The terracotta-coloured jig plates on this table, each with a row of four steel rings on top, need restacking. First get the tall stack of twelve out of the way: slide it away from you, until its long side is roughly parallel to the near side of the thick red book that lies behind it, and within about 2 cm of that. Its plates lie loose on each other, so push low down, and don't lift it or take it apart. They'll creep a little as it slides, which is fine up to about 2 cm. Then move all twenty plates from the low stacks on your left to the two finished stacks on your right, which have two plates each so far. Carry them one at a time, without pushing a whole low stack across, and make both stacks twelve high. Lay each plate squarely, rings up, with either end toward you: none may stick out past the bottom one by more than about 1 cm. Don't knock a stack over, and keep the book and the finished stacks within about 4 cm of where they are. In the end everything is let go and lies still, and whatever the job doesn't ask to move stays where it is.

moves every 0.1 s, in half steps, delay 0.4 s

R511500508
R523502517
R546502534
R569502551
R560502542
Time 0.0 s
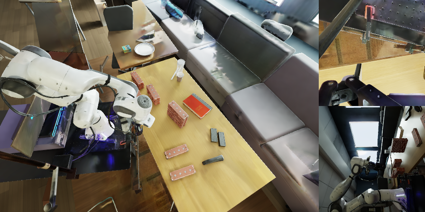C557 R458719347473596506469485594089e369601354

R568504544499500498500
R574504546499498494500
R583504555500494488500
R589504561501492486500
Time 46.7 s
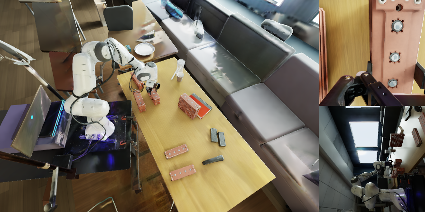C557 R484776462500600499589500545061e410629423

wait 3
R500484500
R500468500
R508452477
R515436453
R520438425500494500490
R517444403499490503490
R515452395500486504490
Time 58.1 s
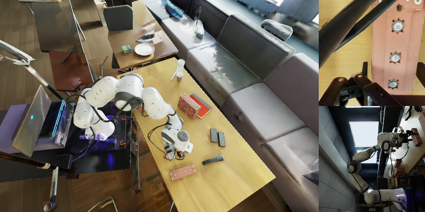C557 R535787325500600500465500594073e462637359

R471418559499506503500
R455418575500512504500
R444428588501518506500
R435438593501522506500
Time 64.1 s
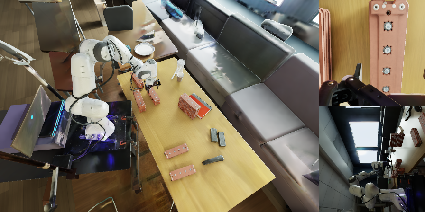C557 R484768463500600499589500545089e413623416

R499516498502498499500
R499536494502496499500
R502554492
R507570492
R511562496503496496500
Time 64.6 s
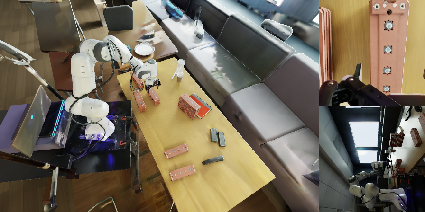C557 R484768463500600499589501545089e413623417

R512550500503496496500
R513530507504496495500
R512516509505496497500
R512508509507496496500
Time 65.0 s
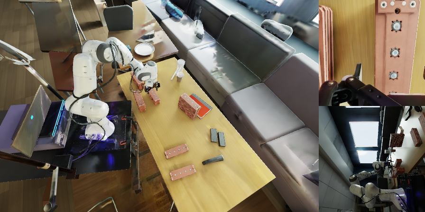C557 R482775461498600498589503545089e415625418

R511506508507496496500
R512506505505496497500
R509506504504496495500
R508506502503498496460
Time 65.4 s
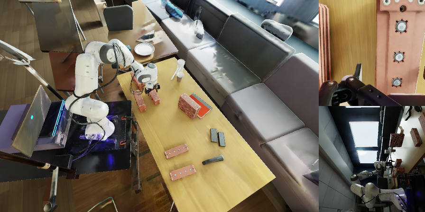C557 R483779461498600497589503545089e417628420

R504506500503498496460
R502504499501498497460
R500502500500500500460
R497498499500500500460
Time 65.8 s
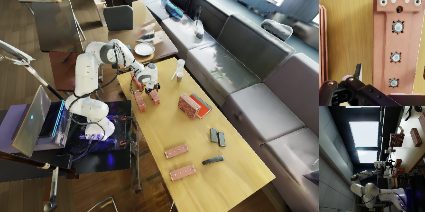C557 R484779461499600499589501546087e417628420

R497498499500500500460
R497498499500500500460
R497498499500500500460
hold
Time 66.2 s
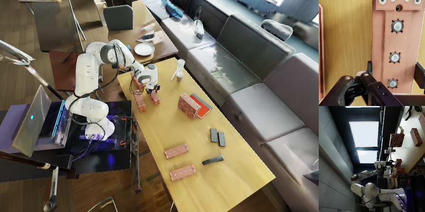C557 R484779461500600500588500547061e417629421

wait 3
R497482499
R497466499
R505452476
R513438449
R519438423
R523444405499496503490
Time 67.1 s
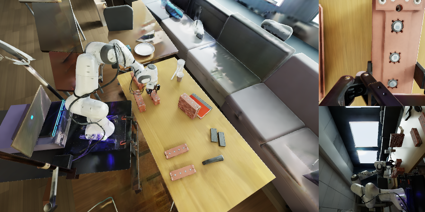C557 R484779462500600500588500547061e417628420

R521452397500490504490
R520460395500486504490
R523464398500484504490
R524466400501482502490
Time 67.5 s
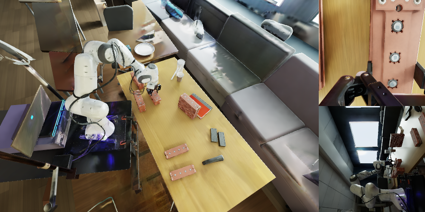C557 R488774455502600500588498547061e417625417

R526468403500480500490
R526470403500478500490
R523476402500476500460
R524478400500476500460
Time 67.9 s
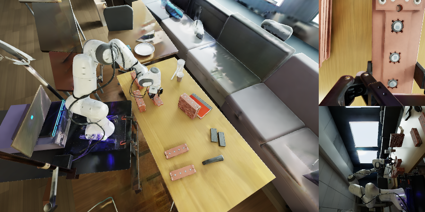C557 R492771440500600500585500552061e419620411

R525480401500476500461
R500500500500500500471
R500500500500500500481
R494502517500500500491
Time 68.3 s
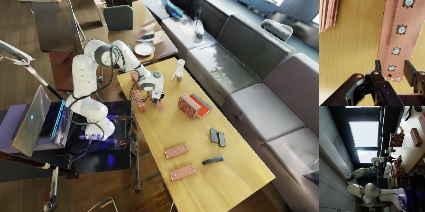C557 R497769426500600500580500561030e423618405

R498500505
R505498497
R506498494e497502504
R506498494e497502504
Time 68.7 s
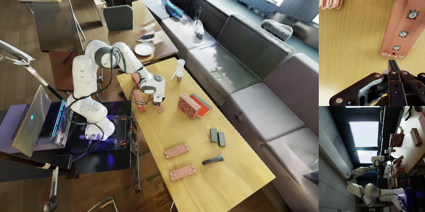C557 R497769423500600500577500563000e425617403

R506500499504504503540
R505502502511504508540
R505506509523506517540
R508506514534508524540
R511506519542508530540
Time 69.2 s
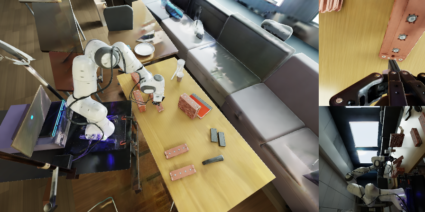C557 R498769423500600501578500563003e425617402

R513502523544508530540
R513504527546508529540
R510506531546508529540
R510510531542508527530
